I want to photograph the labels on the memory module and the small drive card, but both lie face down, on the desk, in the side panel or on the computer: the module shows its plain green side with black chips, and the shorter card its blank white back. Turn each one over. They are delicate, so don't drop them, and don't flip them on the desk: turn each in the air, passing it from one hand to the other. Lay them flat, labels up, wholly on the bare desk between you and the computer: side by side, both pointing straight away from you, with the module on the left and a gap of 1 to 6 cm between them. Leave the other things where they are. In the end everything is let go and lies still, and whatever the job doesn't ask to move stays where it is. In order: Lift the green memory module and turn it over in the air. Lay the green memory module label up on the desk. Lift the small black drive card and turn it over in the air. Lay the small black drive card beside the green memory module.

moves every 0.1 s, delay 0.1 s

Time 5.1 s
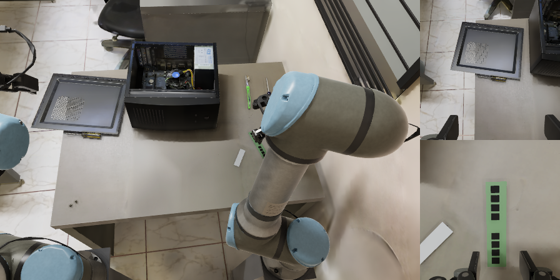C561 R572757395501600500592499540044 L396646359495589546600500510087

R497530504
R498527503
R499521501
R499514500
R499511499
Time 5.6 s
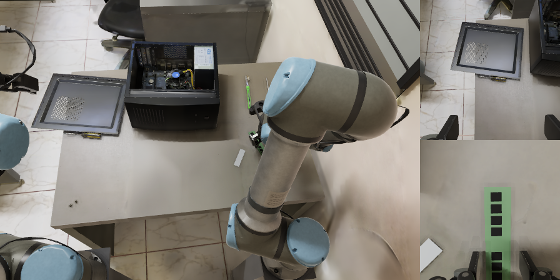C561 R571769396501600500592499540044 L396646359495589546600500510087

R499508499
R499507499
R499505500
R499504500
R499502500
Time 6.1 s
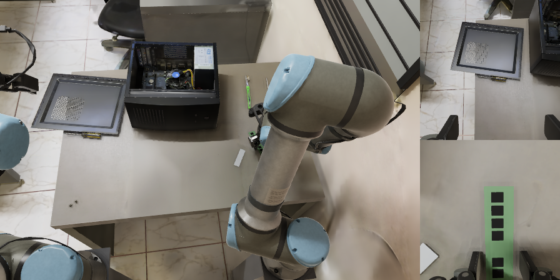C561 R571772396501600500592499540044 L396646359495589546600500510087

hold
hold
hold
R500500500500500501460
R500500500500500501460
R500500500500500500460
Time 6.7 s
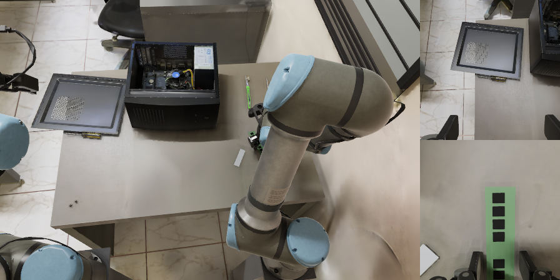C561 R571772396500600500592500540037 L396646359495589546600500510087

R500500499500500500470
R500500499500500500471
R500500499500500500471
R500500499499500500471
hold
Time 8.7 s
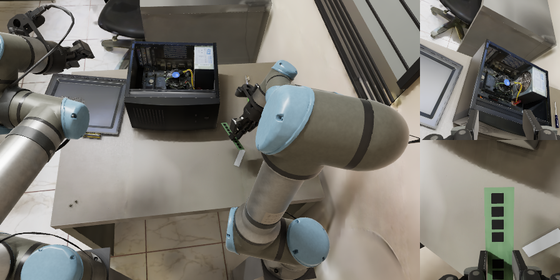C561 R535735385454584470575555538029 L428661404531565570580442519049

R461458494485497526490 L542528525508499472500
R462458495485496525490 L541528517507500472500
R462457496485497525490 L537526502506502473500
R461457498485496525490 L536526494505504474500
R460455499485497526490 L532524480504506475500
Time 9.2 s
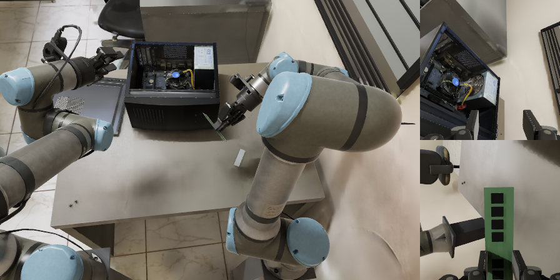C561 R519718383430554452547584525029 L444671411552540575551415511049

R458454500485496526490 L530522474504507475500
R455450502485497525490 L526520461503509476500
R453449504486497523490 L525520454502510477500
R454452506490498518490 L521517448501511481500
R457457507492498514490 L519515448501511483500
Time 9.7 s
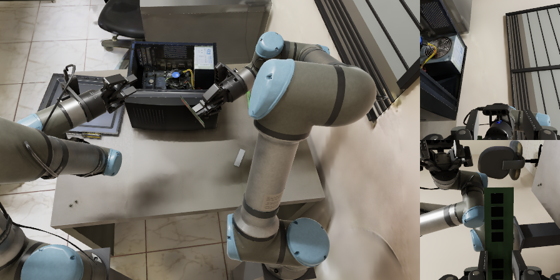C561 R499696384420511441510599505029 L456680395571513569516401501049

R466468507496498508490 L514511458501509487500
R474477506498499504490 L512509467500507490500
R487490503 L506505484500503496500
R494495501 L503503493
hold
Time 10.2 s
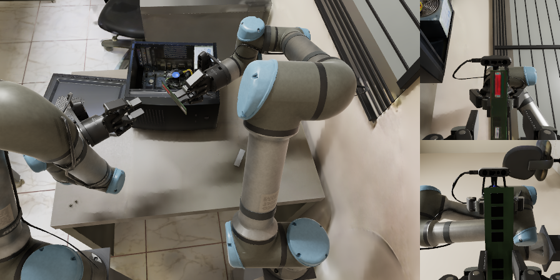C561 R486685386420500439500600500029 L462684380580500561500400499049

hold
hold
L507499505
L515498510
L527497518
L533496522
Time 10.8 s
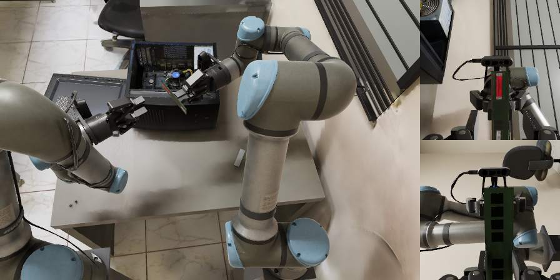C561 R486684386420500439500600500029 L465684382580500561500400499049

L533497523
L529498521
L522500516
L518501513
L512502509
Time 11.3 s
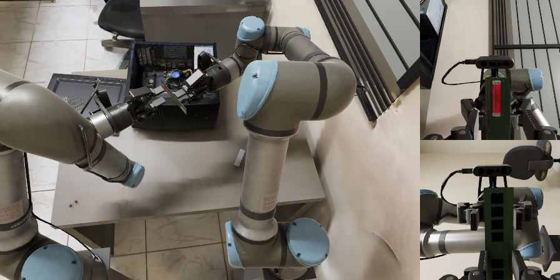C561 R486684386421500439500600500029 L478683391580500561500400499049

L509501508
L506501506
L505501505
L503501502
hold
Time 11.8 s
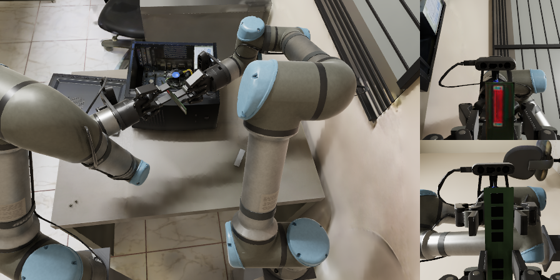C561 R486684386421500439500600500029 L481683394580500561500400499049

hold
hold
L500501500500500500460
L500501500500500500460
L500501500500500500460
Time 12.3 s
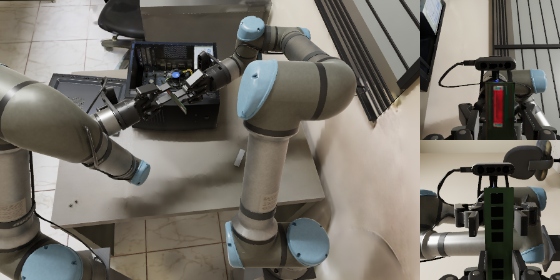C561 R486684386421500439500600500029 L481683394580500561500400499032

L500500500500500500468
L500500500500500500471
L500500500500500500471
R500501501500500500516 L500500500500500500471
R501501501500500500516
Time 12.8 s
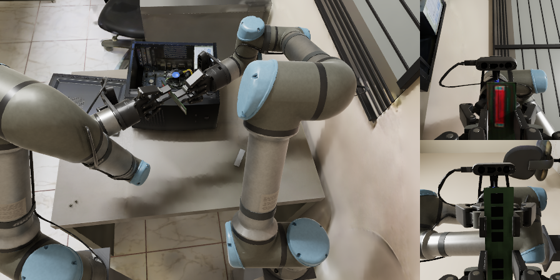C561 R486684386421500439500600500029 L481683394580500561500400499029

R506501505500500500516
R511501508499500500511
R523501518 L500506499499501503490
R532501524 L499512498498502505490
R541514511501496491500 L498521496495503511490
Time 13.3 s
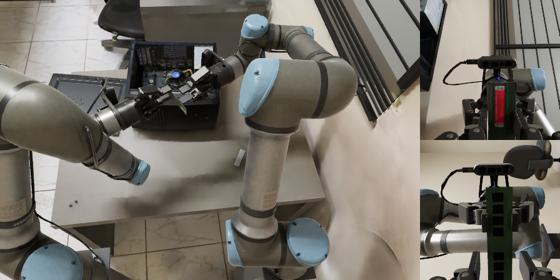C561 R491684390421500439500600500044 L482684394580502560502400500029

R543527491501491482500 L497524494494504515490
R539539474503490474500 L497529491492506521490
R534540472503492472500 L497530490491507523490
R528542473504495471500 L498531489490507525490
R527543476504497471500 L498530489490507525490
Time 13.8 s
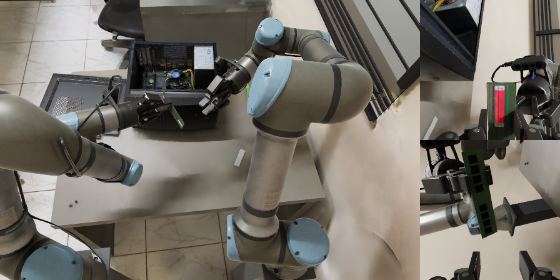C561 R508698384432526431531595505044 L481697391580531551530405510029

R526544481506500471500 L499531488490507525490
R526543484507502471500 L498532488490507525490
R526541489508505472500 L499533488490507526490
R526540490508506472500 L499533488490508526490
R525538494509509473500 L500534488490508526490
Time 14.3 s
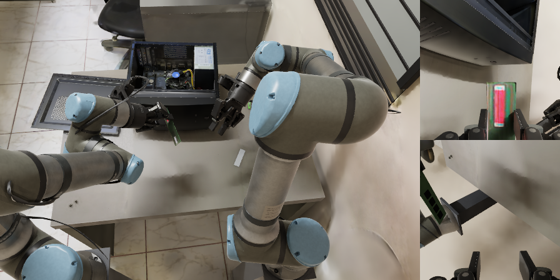C561 R520717377451559436570571512044 L480713385564569535567428519029

R525536496510510474500 L499535488490508526490
R524533498511513476500 L500538487490507526490
R524532499511514476500 L499539487490507526490
R523529501512516477500 L500546486489507526490
R524527503512516478500 L499550486489508527490
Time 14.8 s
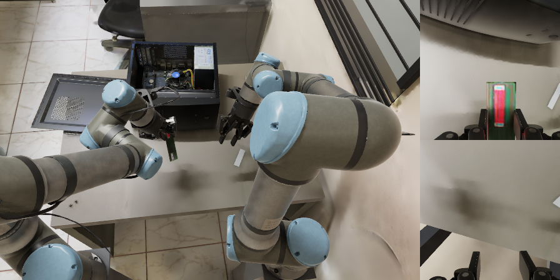C561 R531733376470584456593536505044 L480730379533593515592464519029

R523524503513518481500 L500559487490507524490
R523524503514518482500 L500563488492506522490
R522522502515520483500 L500561492494504514490
R522521503515520484500 L500553495497502508490
R519522501514520487500 L500539499
